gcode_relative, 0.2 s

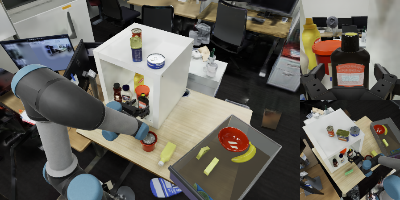R 549 72 139, 99 -7 -14, -7 -100 -1, 85. Camera -135 -339 975, 62 32 -71, 46 -89 0

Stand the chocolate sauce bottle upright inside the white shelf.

G91 G1 X-23.6 Y1.4 Z15.4 A0.0 B0.0 C0.0 S84.8
